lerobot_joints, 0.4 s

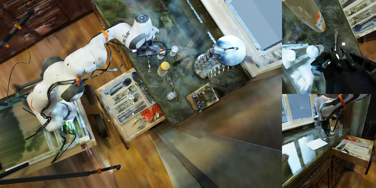R joints 14 30 1 -86 -18 115 -49, 684 123 55, 4 -27 -96, -95 29 -12, 32. Camera 498 -214 1247, 4 10 -99, 93 -37 0
{"j1.pos": 14.3, "j2.pos": 29.9, "j3.pos": 1.1, "j4.pos": -86.3, "j5.pos": -17.9, "j6.pos": 114.7, "j7.pos": -49.4, "grip.pos": 36}

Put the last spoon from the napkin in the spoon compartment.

{"j1.pos": 14.1, "j2.pos": 29.8, "j3.pos": 1.0, "j4.pos": -87.7, "j5.pos": -17.8, "j6.pos": 116.1, "j7.pos": -49.1, "grip.pos": 36}
